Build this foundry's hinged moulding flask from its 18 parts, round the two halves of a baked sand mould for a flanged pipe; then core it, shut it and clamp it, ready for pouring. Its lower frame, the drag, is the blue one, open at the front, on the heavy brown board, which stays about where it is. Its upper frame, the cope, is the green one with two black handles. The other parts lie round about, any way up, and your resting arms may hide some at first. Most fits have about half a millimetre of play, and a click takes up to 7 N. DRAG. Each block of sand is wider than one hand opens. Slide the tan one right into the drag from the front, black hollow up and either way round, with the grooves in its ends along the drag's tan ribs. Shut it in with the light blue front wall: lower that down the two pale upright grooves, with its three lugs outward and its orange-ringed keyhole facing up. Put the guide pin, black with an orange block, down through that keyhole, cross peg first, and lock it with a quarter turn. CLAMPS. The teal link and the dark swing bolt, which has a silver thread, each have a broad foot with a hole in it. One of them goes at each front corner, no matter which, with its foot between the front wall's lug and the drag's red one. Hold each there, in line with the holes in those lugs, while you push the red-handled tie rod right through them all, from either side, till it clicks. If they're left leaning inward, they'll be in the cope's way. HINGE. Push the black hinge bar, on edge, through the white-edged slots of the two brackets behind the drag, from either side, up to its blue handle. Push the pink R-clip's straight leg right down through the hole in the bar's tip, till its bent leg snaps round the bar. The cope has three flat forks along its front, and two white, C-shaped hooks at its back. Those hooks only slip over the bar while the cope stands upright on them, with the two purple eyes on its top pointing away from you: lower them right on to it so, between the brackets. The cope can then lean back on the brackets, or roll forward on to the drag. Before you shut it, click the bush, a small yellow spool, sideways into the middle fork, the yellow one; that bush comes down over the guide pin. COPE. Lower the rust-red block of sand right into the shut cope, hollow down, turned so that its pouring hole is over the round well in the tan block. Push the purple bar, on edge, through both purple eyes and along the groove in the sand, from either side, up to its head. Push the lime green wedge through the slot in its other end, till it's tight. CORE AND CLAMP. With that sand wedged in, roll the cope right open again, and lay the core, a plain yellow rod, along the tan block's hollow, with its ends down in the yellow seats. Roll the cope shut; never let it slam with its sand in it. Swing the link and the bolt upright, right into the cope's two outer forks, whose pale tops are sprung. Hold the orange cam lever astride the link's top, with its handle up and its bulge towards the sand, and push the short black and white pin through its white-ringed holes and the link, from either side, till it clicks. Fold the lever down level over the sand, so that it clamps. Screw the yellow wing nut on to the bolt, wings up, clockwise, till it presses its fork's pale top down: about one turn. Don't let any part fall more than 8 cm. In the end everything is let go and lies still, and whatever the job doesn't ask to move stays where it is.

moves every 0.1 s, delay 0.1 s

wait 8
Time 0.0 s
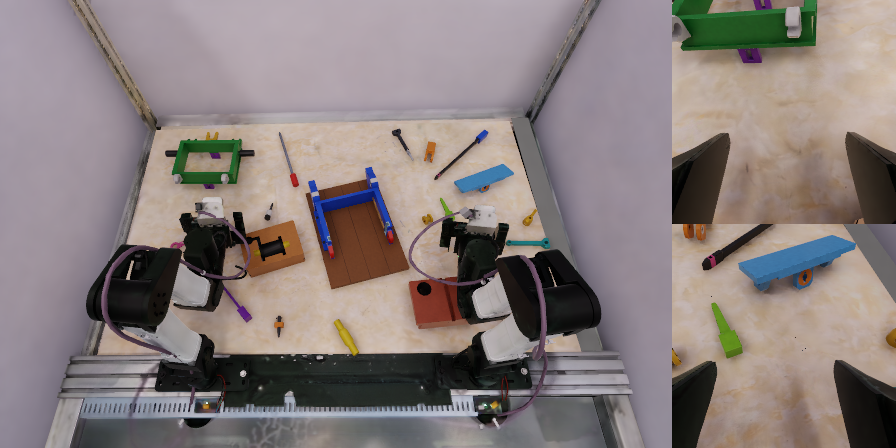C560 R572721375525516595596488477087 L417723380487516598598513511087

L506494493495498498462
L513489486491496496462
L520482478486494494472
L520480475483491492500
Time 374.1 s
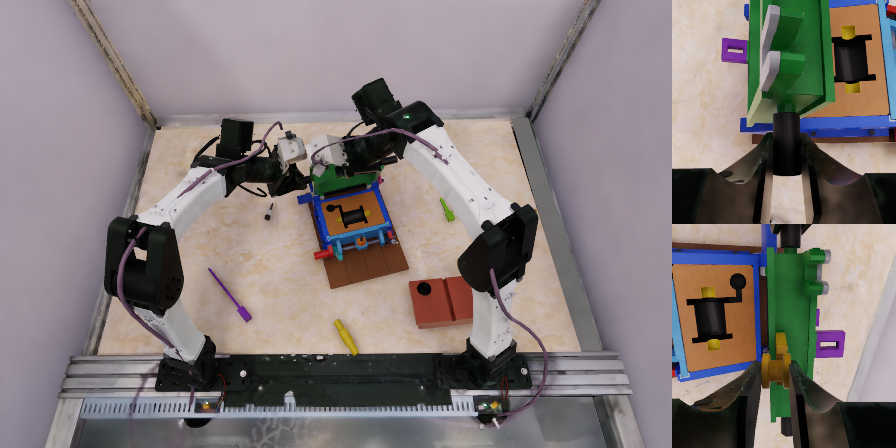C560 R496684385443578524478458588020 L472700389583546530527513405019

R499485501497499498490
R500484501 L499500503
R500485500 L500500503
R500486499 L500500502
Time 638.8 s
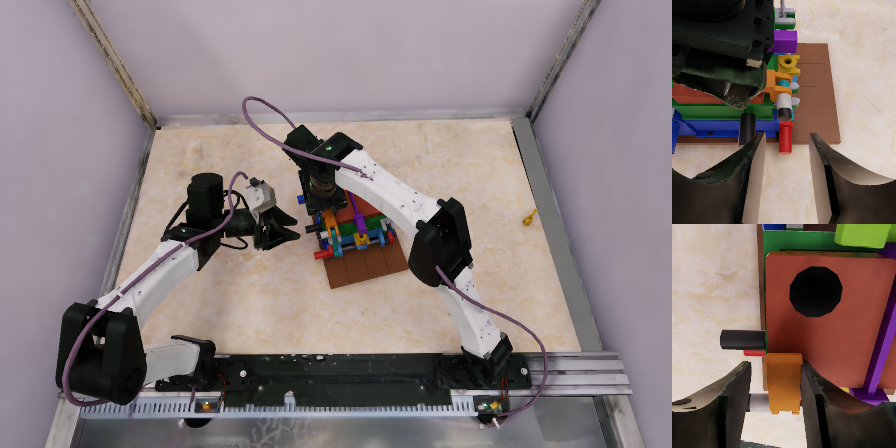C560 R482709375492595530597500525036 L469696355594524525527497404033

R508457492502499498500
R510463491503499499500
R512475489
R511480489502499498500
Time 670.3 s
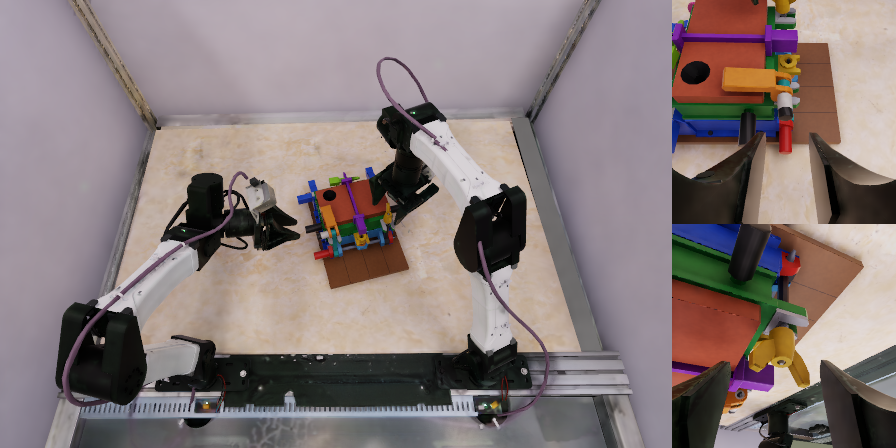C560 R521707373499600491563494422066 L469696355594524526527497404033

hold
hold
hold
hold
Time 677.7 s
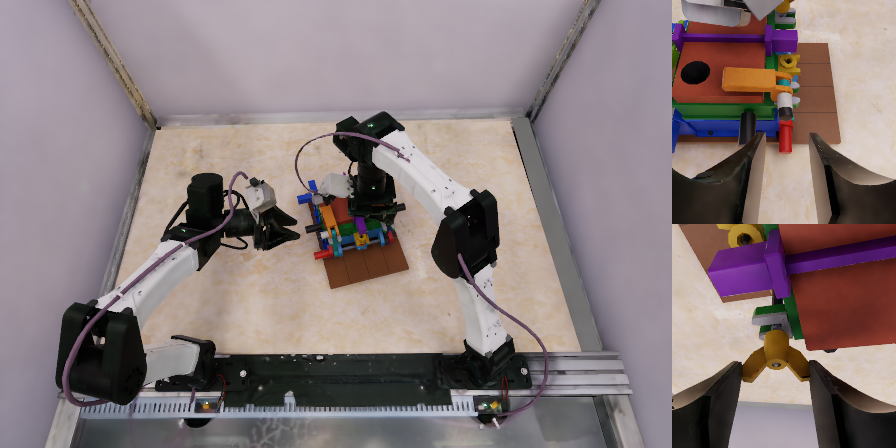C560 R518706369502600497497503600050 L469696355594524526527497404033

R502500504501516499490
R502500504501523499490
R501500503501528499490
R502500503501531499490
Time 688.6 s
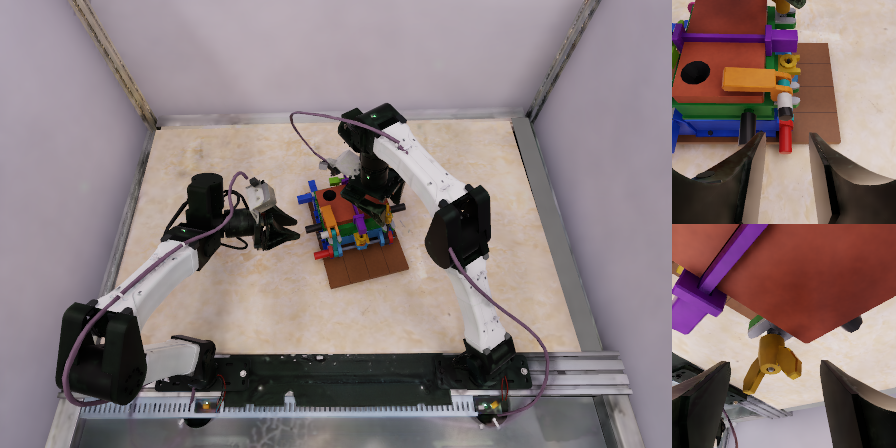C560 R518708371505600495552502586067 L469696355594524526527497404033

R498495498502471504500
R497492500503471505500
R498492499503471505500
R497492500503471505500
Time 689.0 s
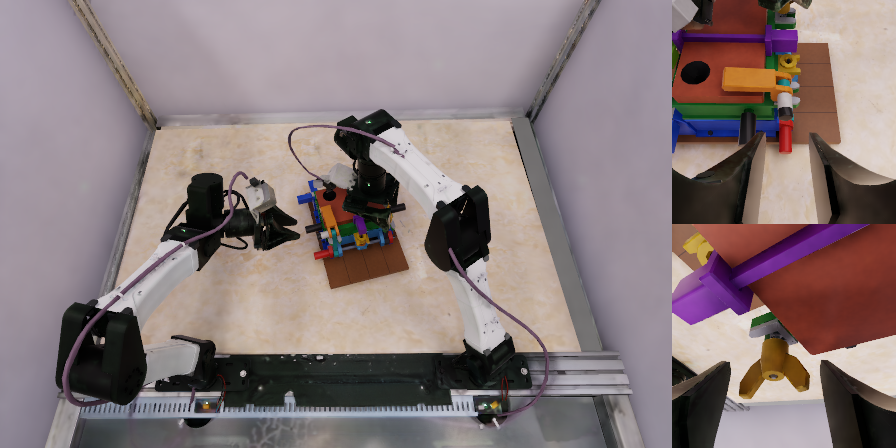C560 R518709370506600494527504596067 L469696355594524526527497404033

R497494499503470505500
R496494499503470505500
R496494500503478504500
R496493501503486504500
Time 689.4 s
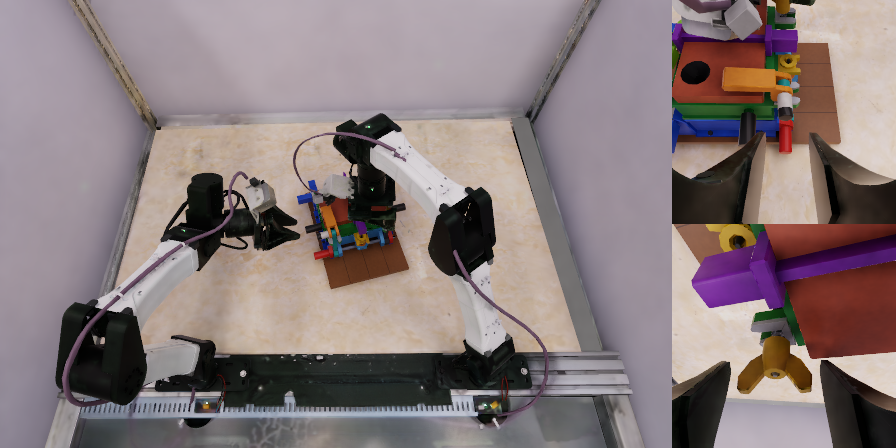C560 R519709369505600494501506600067 L469696355594524526527497404033

R497494502503493504500
R498494501503496503500
R498494500503498503500
R498494499503499503500
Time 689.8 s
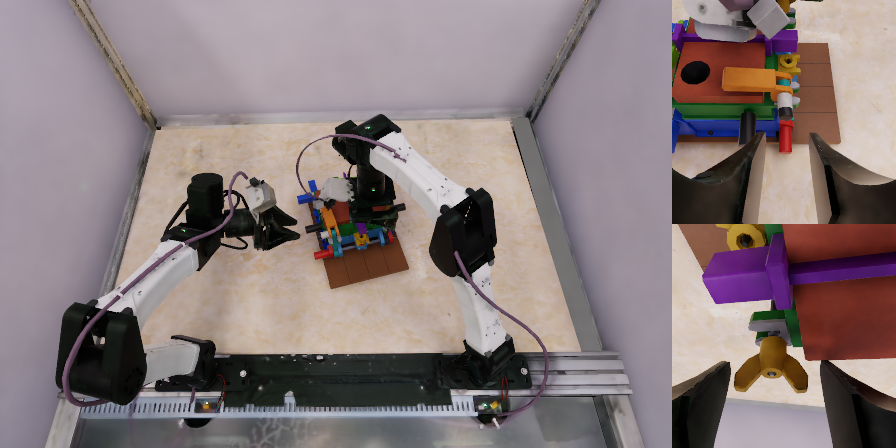C560 R518709369505600495493505600067 L469696355594524526527497404033

R498494499502499503500
R498496500
R498498500
R499502500
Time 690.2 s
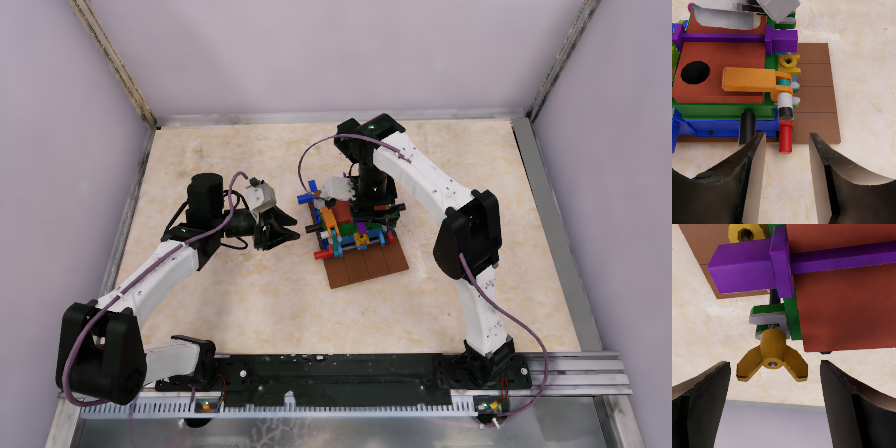C560 R518707369503600498492502600067 L469696355594524526527497404033

R499502499
R499502499
R500502499
R500502499
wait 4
R500499500
R500496500500502500500
R500496500
R500497500
R499497501500501500460
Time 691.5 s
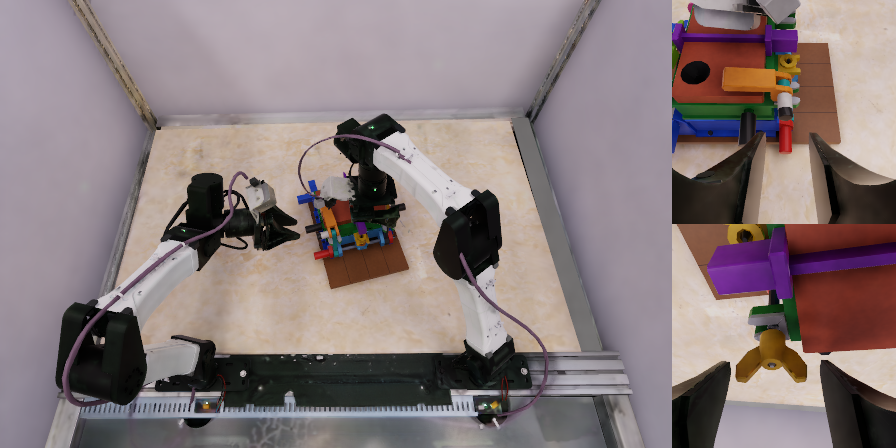C560 R518707369503600498491502600067 L469696355594524526527497404033

R499497501500501500460
R499497501500501500460
R498497504502501501460
R499497503501501500460
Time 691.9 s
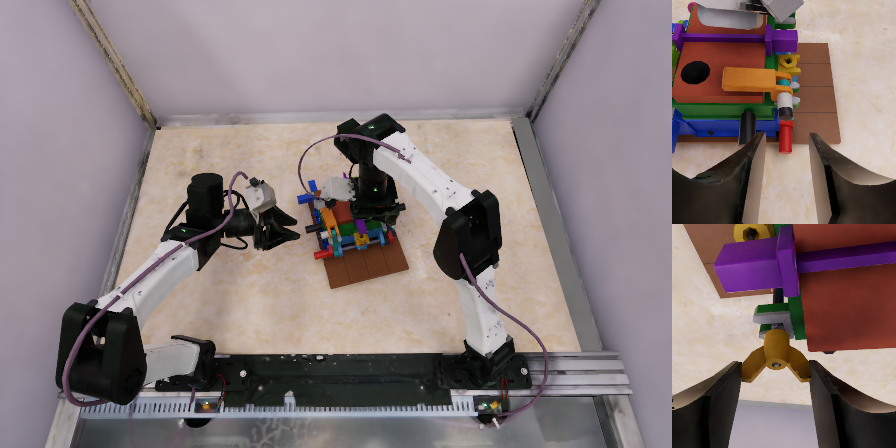C560 R518707369503600497492503600049 L469696355594524526527497404033

R499499503501501500460
R500499503501509500490
R501502503500516499490
R501503503500523498490
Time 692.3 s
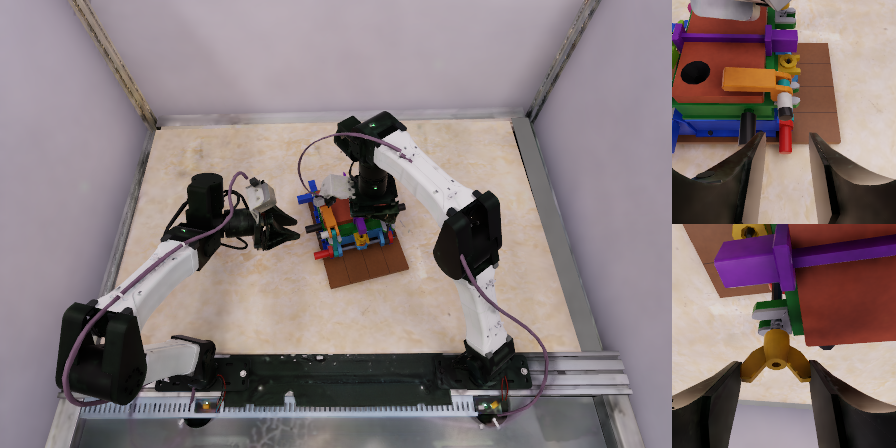C560 R518705369502600498496502600049 L469696355594524526527497404033

R502505504499527498490
R502507503499529498490
R503507503499530498490
R503507503499531498490
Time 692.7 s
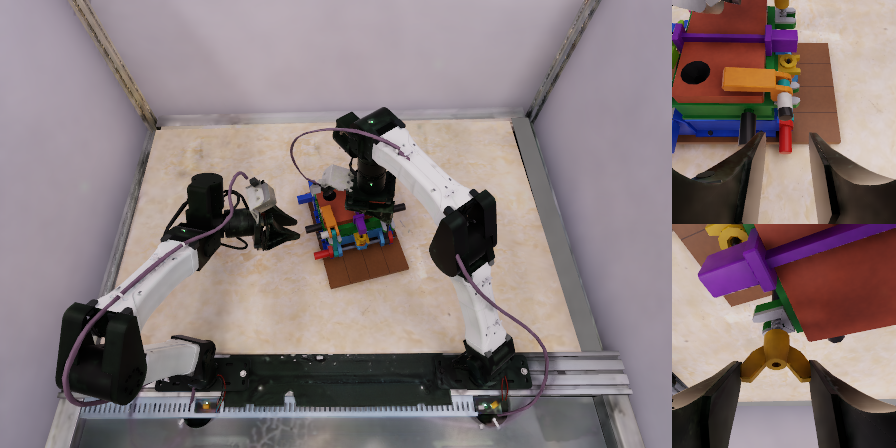C560 R517704369502600498516501599049 L469696355594524526527497404033

R503507503499531498490
R503507503499531498490
R503507503499531498490
R503507503499531497490
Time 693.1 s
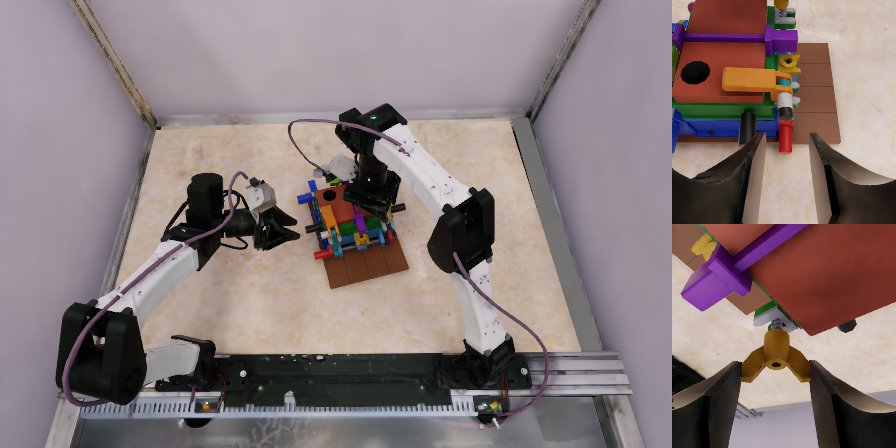C560 R517704370503600498541501591049 L469696355594524526527497404033

R503507503499531497490
R504507503499531497490
R504508502499531498490
R504508502499532498490
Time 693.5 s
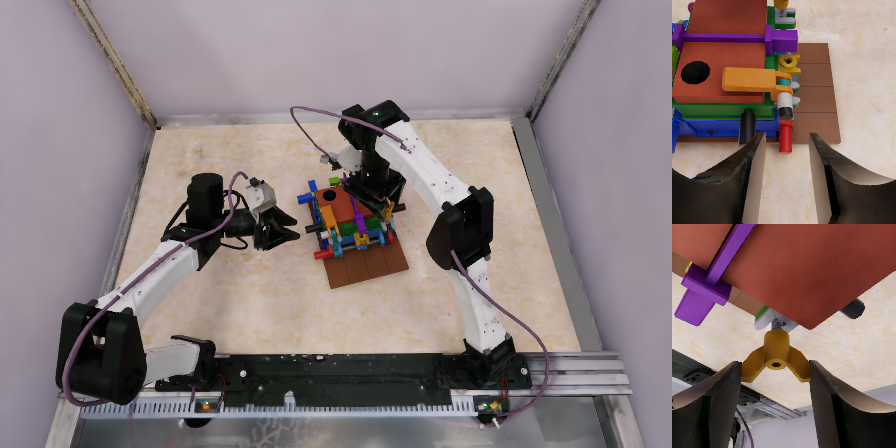C560 R517705371504600497566500575049 L469696355594524526527497404033

R503508502498532498490
R503508503498532498490
R503508503498531498490
R504508502498531498490
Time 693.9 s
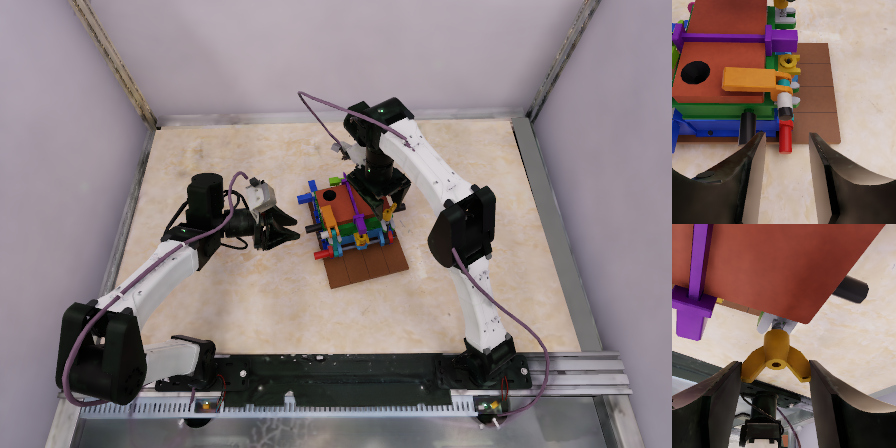C560 R518705372504600497584499555049 L469696355594524526527497404033

R503507502499531498490
R504507502498532498490
R504508502498532498490
R504508501499532498490
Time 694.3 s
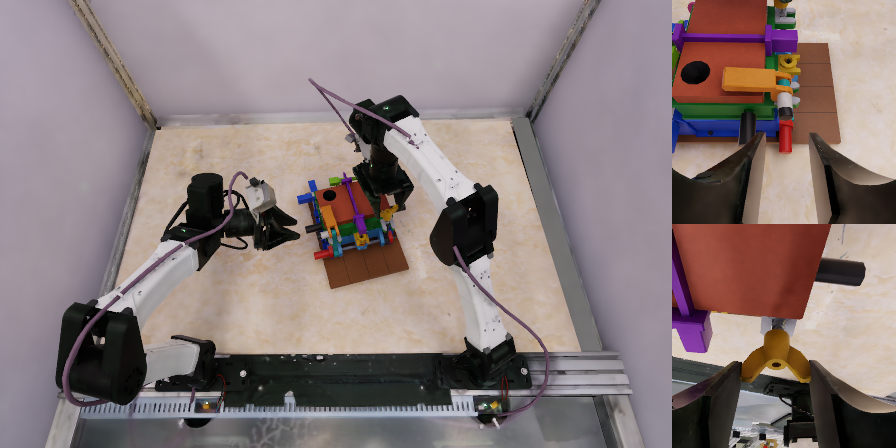C560 R518705372504600496594498534049 L469696355594524526527497404033

R503508501499532498490
R503507501499531498490
R503503503501531499490
R503502503501532499490
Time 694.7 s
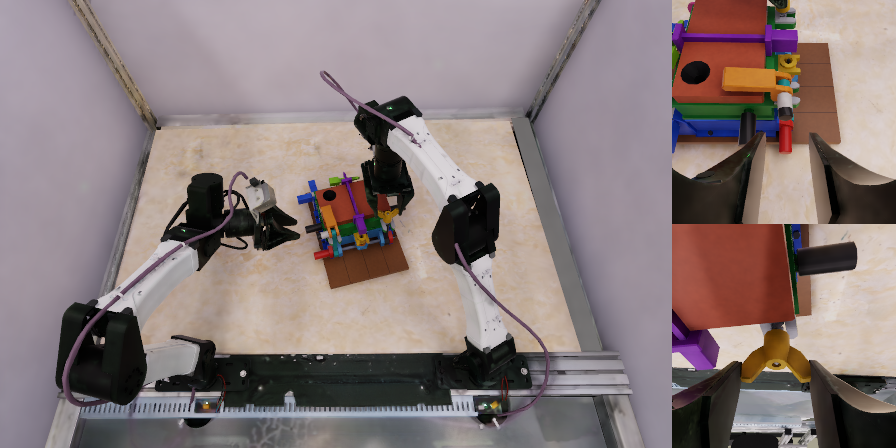C560 R519707372505600492600496508049 L469696355594524526527497404033

R503501503502532499490
R503500502502532499490
R503500502502532500490
R503500502502532500490
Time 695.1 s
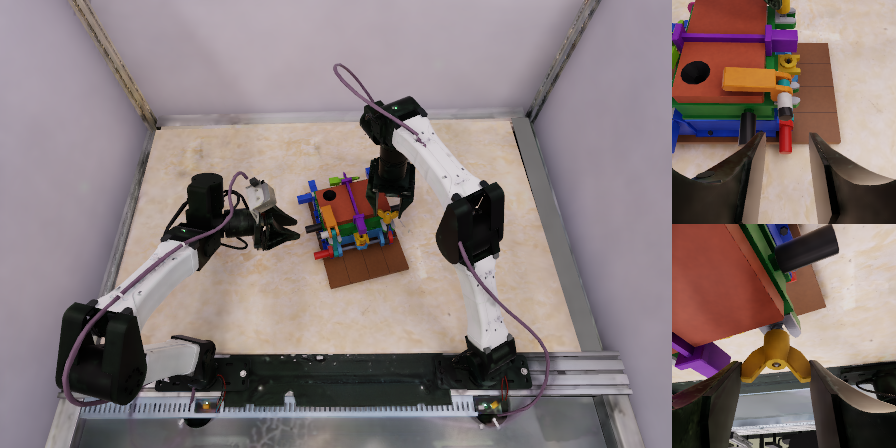C560 R520707372504600491597494478049 L469696355594524526527497404033

R503501502502532500490
R503501502502532499490
R503501502502532499490
R503501501502532499490
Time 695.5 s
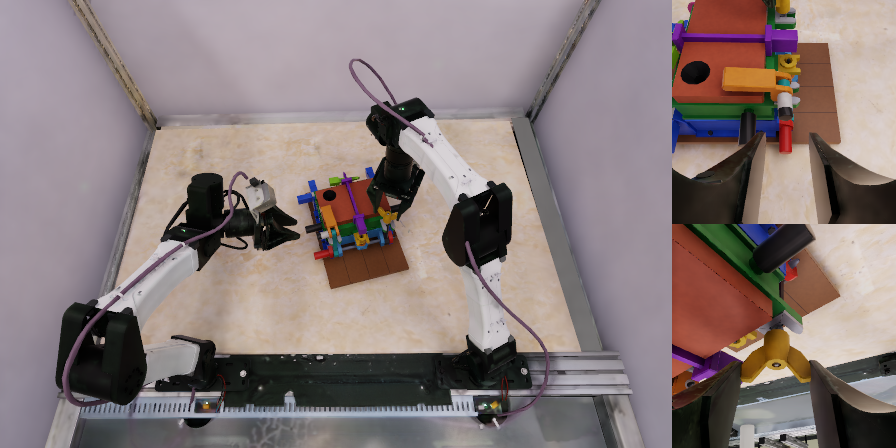C560 R520707372503600491589493456049 L469696355594524526527497404033

R503501501502532499490
R503501501501532499490
R503501501501532499490
R503501501501531499490
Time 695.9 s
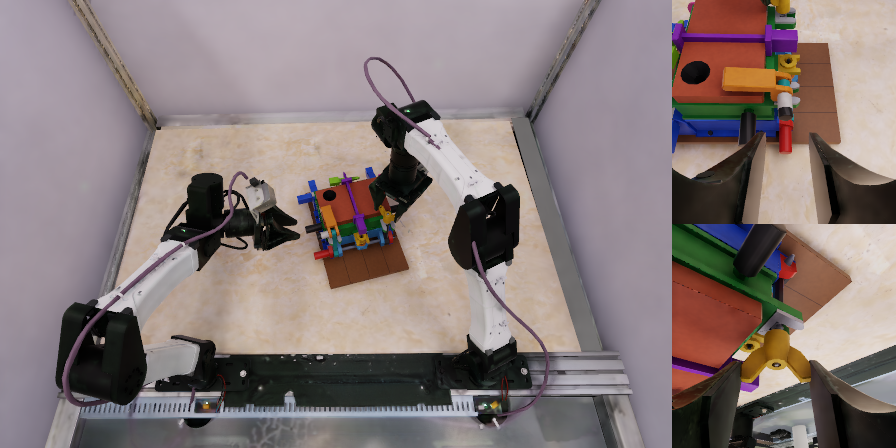C560 R521707372502600491574492433049 L469696355594524526527497404033

R503501500501532499490
R503501500502532499490
R503501500502532499490
R502502500501532499490
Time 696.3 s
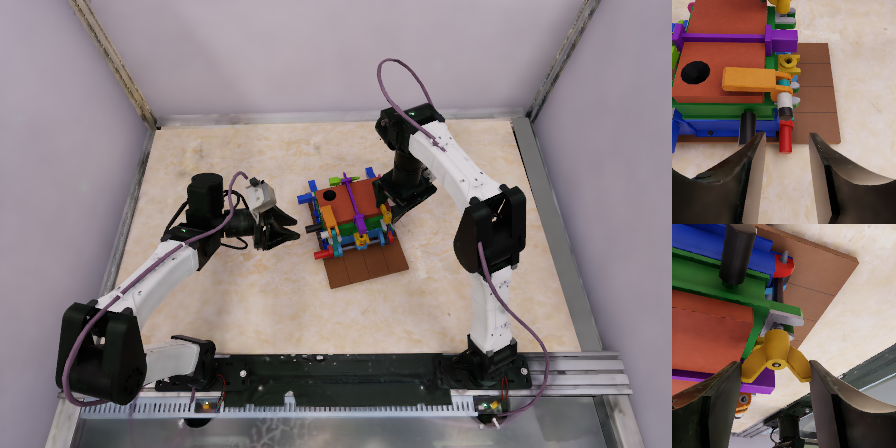C560 R522707372501600491551492414049 L469696355594524526527497404033

R501501499501531499490
R501501499501531499490
R502501499501531499490
R502502500501532499490
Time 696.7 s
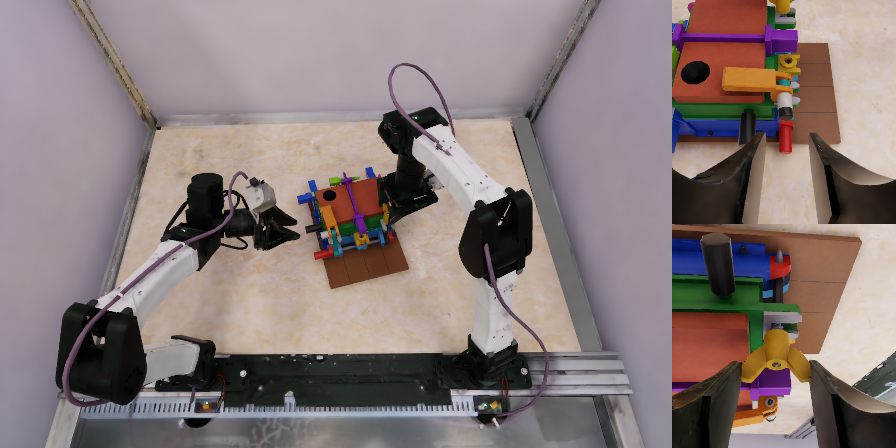C560 R522707372500600491529491405049 L469696355594524526527497404033

R502501500501532499490
R502501500501524500490
R502501500502516500490
R502501500502509500518
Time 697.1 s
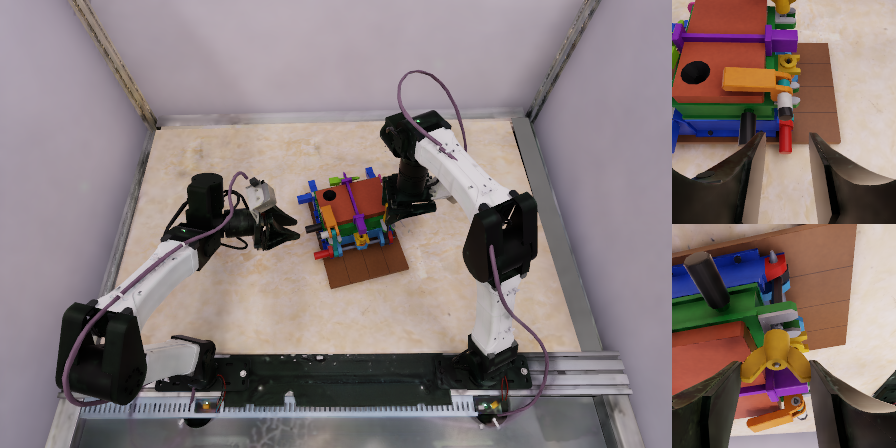C560 R523707371499600491505491401049 L469696355594524526527497404033

R502501501502505500518
R502501501502504499518
R503501498
R504501496
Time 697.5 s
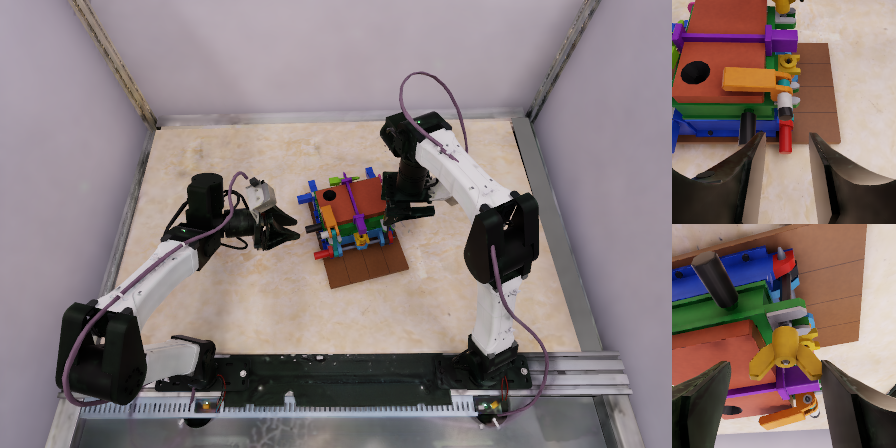C560 R522707373497600493500493400066 L469696355594524526527497404033

R504499496
R503499498
R503500499500492499500
R503501500499484499500
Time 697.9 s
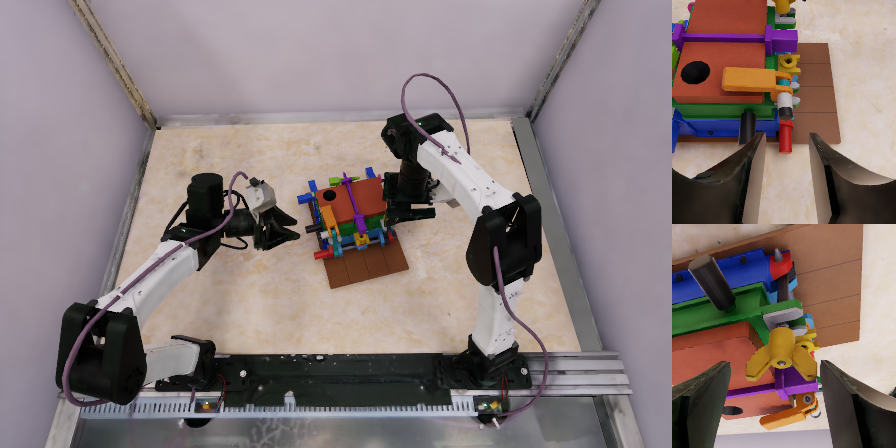C560 R523707372498600494498494400067 L469696355594524526527497404033

R502501501499477500500
R502501502499472500500
R502502503499470500500
R502505502497469499500
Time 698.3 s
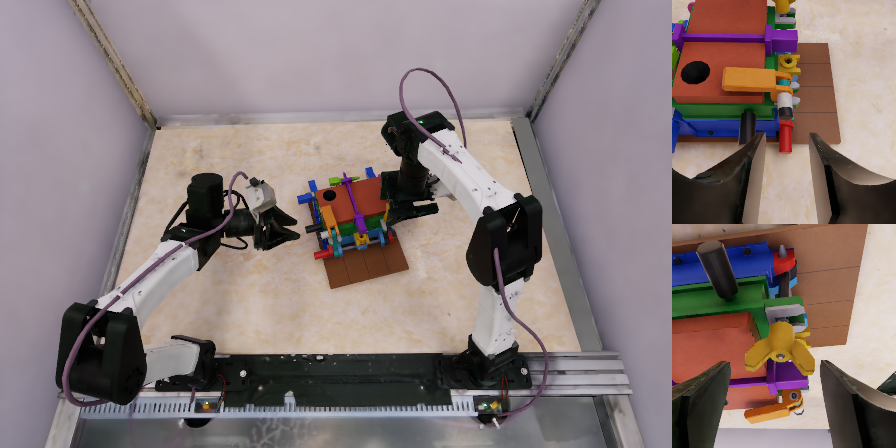C560 R522705372497600496515496401067 L469696355594524526527497404033

R503508501496469498500
R503509500496468498500
R503508499496468498500
R503507499496468499500
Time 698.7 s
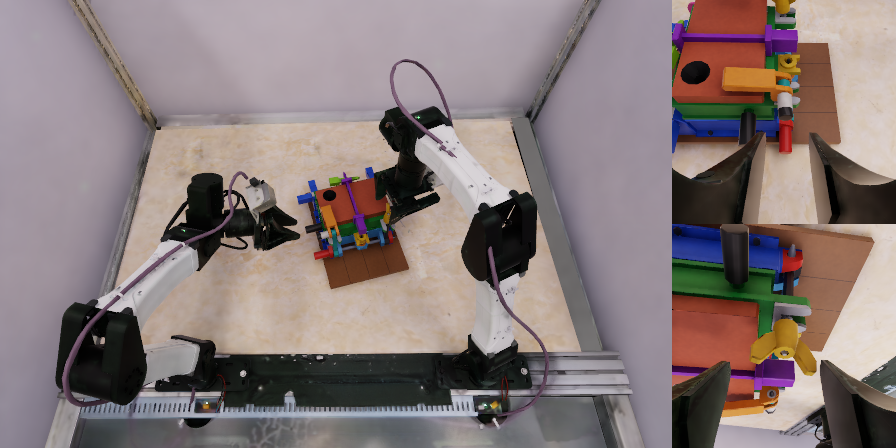C560 R521705373498600496540497408067 L469696355594524526527497404033

R503507501496468499500
R503508501496468499500
R503508501496468499500
R502508500496468499500
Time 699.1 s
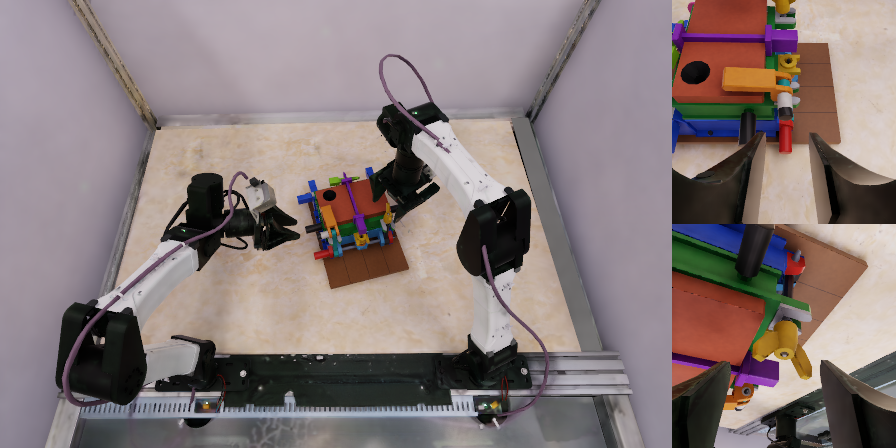C560 R521705373499600496562498422067 L469696355594524526527497404033

R502507500496468499500
R501507499496468499500
R500507499496468499500
R500508498496468499500
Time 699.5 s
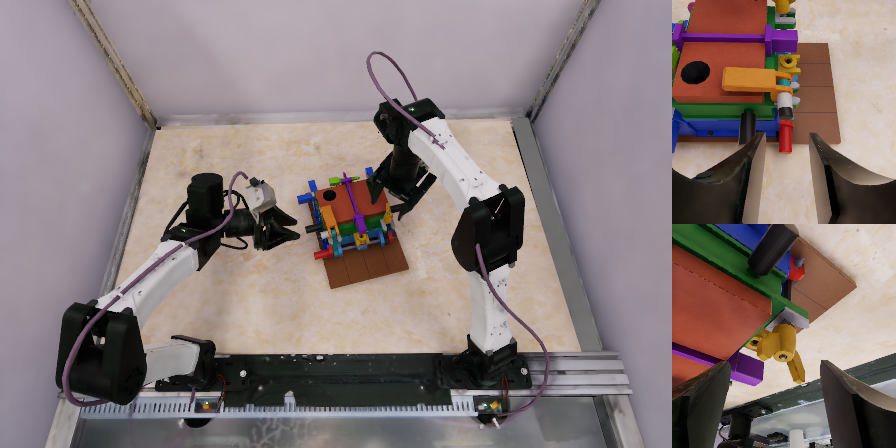C560 R521705374500600496580498441067 L469696355594524526527497404033

R500508499496468499500
R500508500496467499500
R500508500496467499500
R500508500497467499500
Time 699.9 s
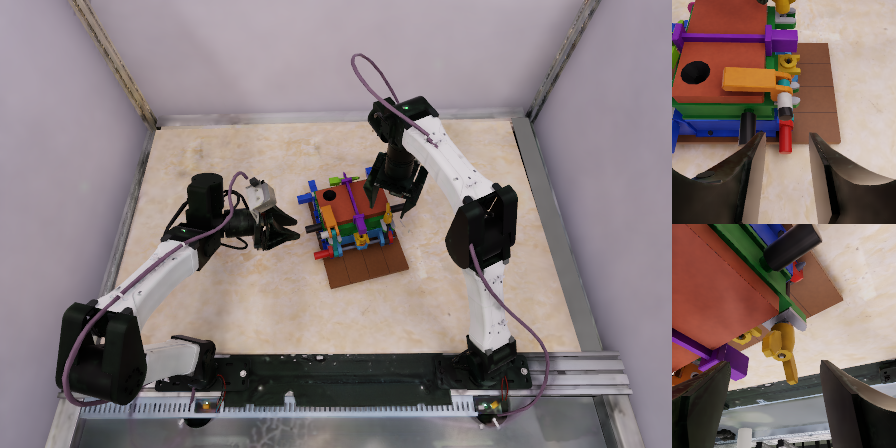C560 R520705374501600496594498467067 L469696355594524526527497404033

R501508499496475499500
R502508500497483499500
R502508501497490499500
R501508502497493499500
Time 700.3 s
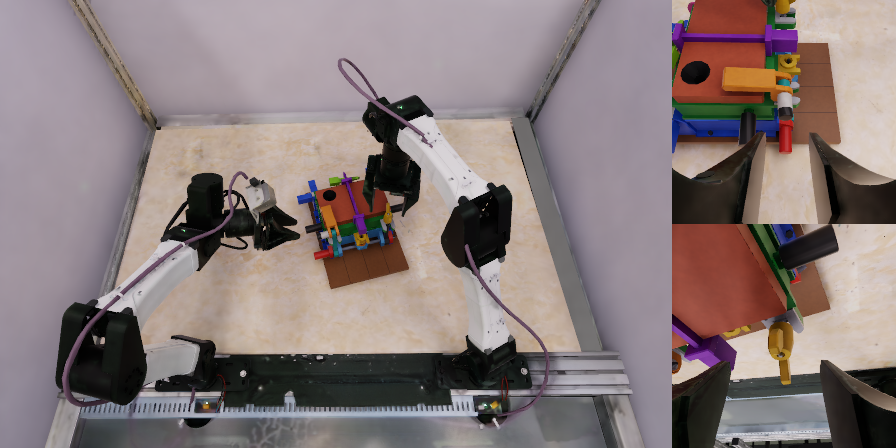C560 R519705373501600496599498484067 L469696355594524526527497404033

R501508502497495499500
R501508502497496499500
R500508501497497499500
R500505501498498499500
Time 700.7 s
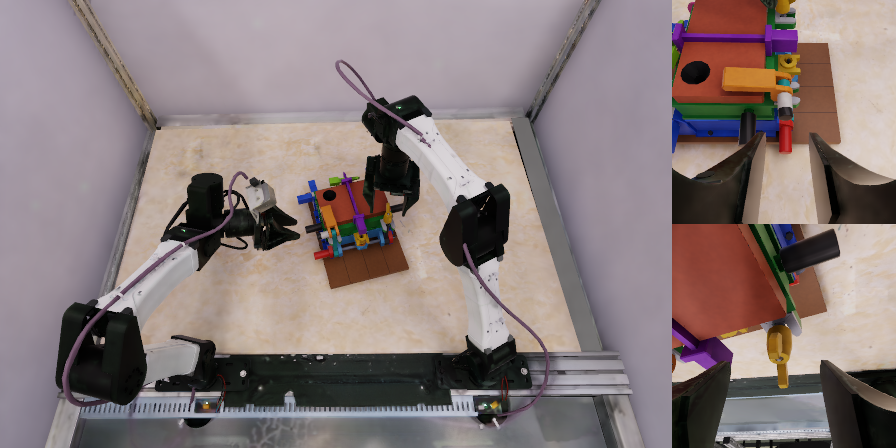C560 R520706373502600495599497487067 L469696355594524526527497404033

hold
hold
hold
hold
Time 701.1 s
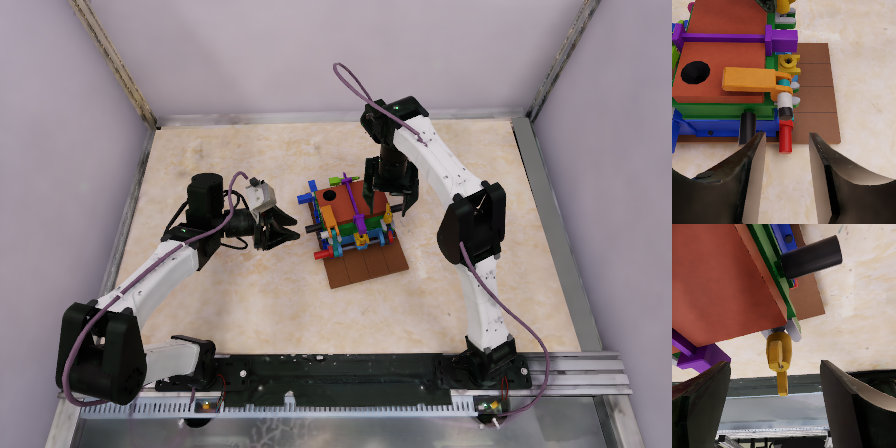C560 R520707373503600493599496489067 L469696355594524526527497404033

hold
R500500500500493501500
R499500500500485501500
R499499500500479501500
R497500500500475501500
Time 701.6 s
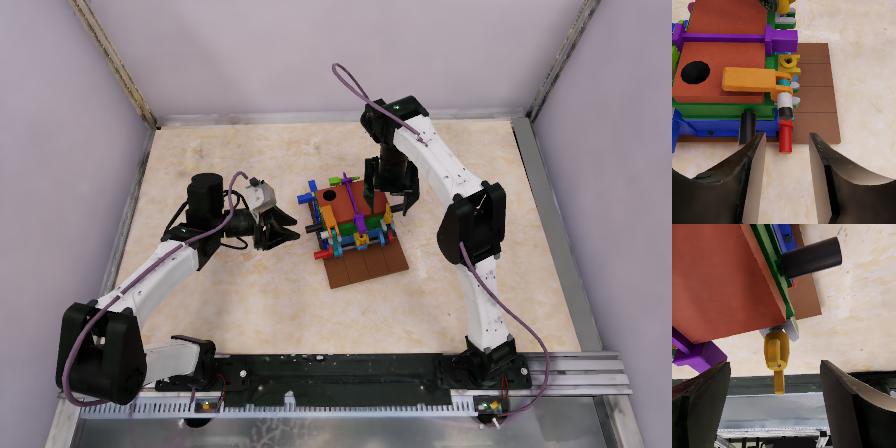C560 R520706374503600494600497497067 L469696355594524526527497404033

R497502499499473501500
R498503498499471501500
R499503498499471501500
R499503498499471501500
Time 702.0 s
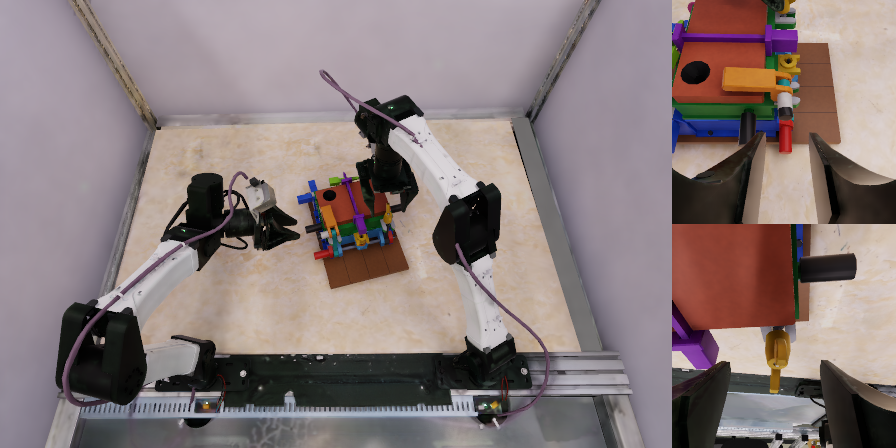C560 R519706373503600495598498519067 L469696355594524526527497404033

R498502499499471501500
R497502499499471501500
R497503500499471501500
R498503498499471501500
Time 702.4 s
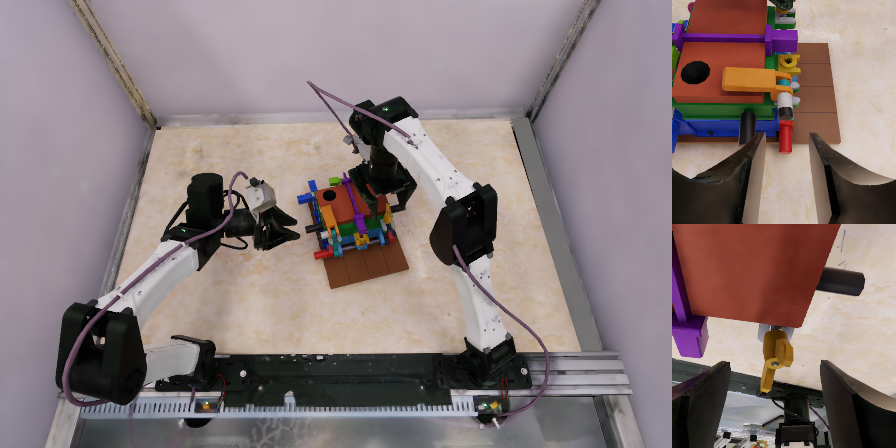C560 R518706373503600496590499544067 L469696355594524526527497404033

R498503498499471501500
R499502498499471501500
R499503498499471501500
R499503498499471501500
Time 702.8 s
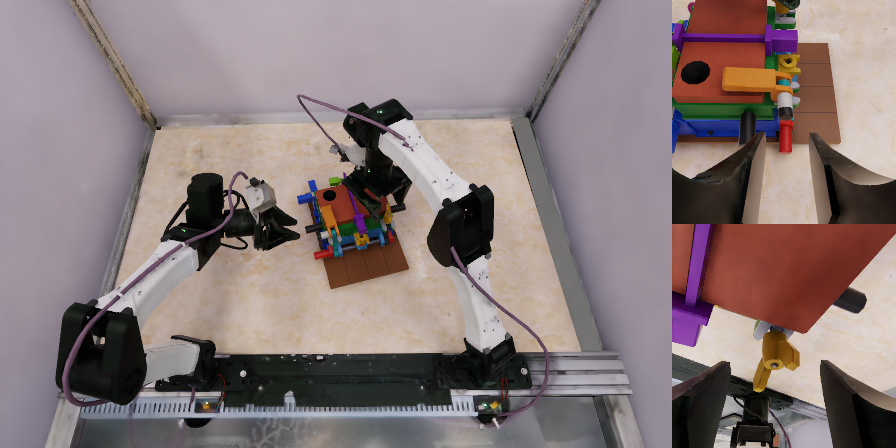C560 R518706372503600497575500566067 L469696355594524526527497404033

R499503497499471501500
R499502497499471501500
R499501496500471502500
R499499497500471502500
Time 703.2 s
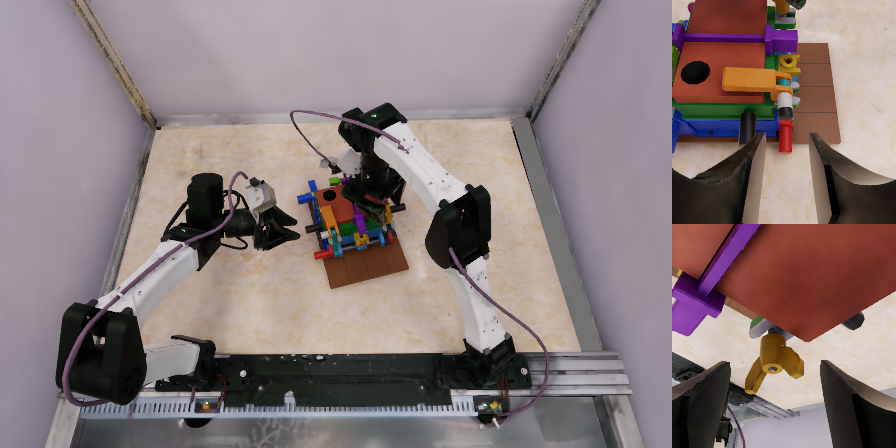C560 R518708371505600495552502585067 L469696355594524526527497404033

R499497497501471503500
R497493500503471504500
R497492500503471505500
R497491500504471505500
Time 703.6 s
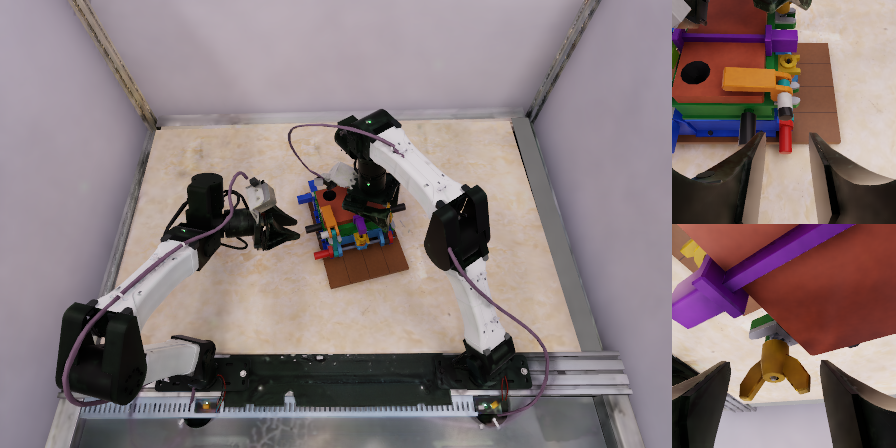C560 R518710370506600493528505596067 L469696355594524526527497404033

R497491500504471505500
R497492500503471505500
R496491501503478505500
R496492501503486505500
